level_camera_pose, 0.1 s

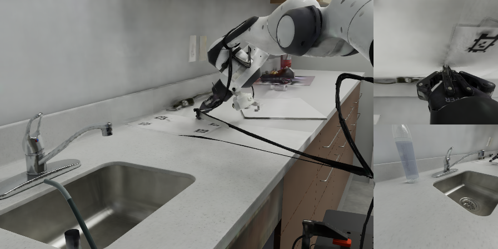R 48 320 1435, -59 74 32, -48 1 -88, 8. Camera 336, 0 24 97, 100 1 0
R512580609441574532452501412008

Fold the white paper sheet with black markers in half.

R514572605441574532452501412000
